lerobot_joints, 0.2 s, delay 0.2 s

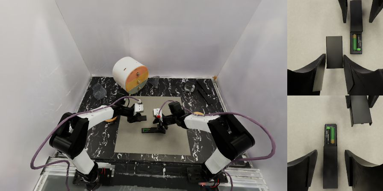R joints 26 98 43 6 -53 -42, 265 -40 60, 1 89 -46, 100 -1 0, 57. L joints -24 100 59 -14 48 51, 315 52 87, 6 -83 -56, -100 -3 -7, 33. Camera -81 8 817, 62 2 -78, -1 -100 -3
{"right_j1.pos": 26.4, "right_j2.pos": 97.9, "right_j3.pos": 42.9, "right_j4.pos": 6.3, "right_j5.pos": -52.8, "right_j6.pos": -41.9, "right_grip.pos": 64, "left_j1.pos": -23.6, "left_j2.pos": 100.3, "left_j3.pos": 58.5, "left_j4.pos": -13.7, "left_j5.pos": 47.8, "left_j6.pos": 51.4, "left_grip.pos": 38}

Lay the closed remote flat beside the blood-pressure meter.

{"right_j1.pos": 26.7, "right_j2.pos": 97.6, "right_j3.pos": 42.4, "right_j4.pos": 4.8, "right_j5.pos": -52.4, "right_j6.pos": -43.1, "right_grip.pos": 63, "left_j1.pos": -23.6, "left_j2.pos": 102.2, "left_j3.pos": 58.6, "left_j4.pos": -16.3, "left_j5.pos": 48.6, "left_j6.pos": 52.4, "left_grip.pos": 20}
